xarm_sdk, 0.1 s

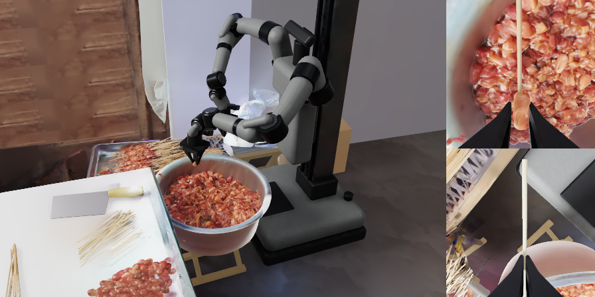R 227 -171 458, -1 1 -100, -66 75 1, 2. L 400 -18 459, 0 1 -100, -66 75 1, 16. Camera 825 1505 1601, -28 -78 -56, -94 33 0
right.set_servo_cartesian([227.1, -170.8, 458.1, 179.4, -0.2, -138.6])
right.set_gripper_position(16)
left.set_servo_cartesian([400.1, -17.8, 458.7, 179.6, 0.2, -139.0])
left.set_gripper_position(151)

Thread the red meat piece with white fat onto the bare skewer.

right.set_servo_cartesian([229.1, -170.7, 459.0, 179.6, 0.1, -138.6])
right.set_gripper_position(0)
left.set_servo_cartesian([401.1, -16.6, 458.7, 179.8, -0.1, -138.5])
left.set_gripper_position(301)
